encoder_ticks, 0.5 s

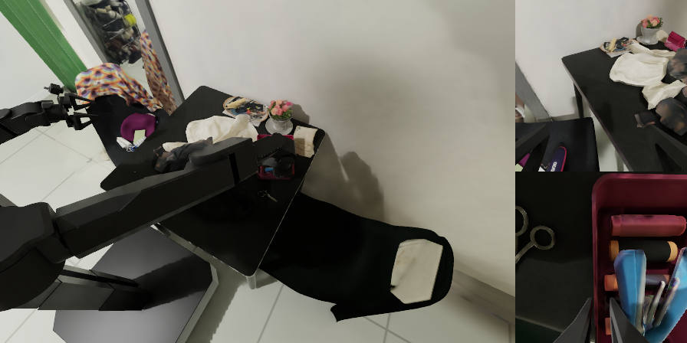R joints -71 23 117 -10 34 42 -61, 573 -426 35, 0 8 -100, 88 46 4, 16. L joints -8 -57 -5 118 55 -4 -24, 393 281 208, 81 -47 -34, -50 -87 0, 92. Camera 129 -572 805, 46 25 -85, 48 -88 0
1235,2304,3378,1934,2431,2525,1354,16,1959,1402,1989,3390,2674,2002,1778,92

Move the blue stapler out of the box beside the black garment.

1154,2377,3369,1754,2410,2616,1439,16,1959,1402,1989,3390,2674,2002,1778,93
